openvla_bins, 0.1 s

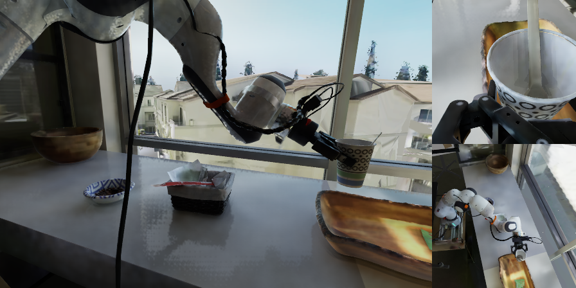R 358 39 560, 79 54 -29, -47 23 -85, 78. Camera 343, 1 -97 -23

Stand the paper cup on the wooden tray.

138 136 110 126 126 129 225
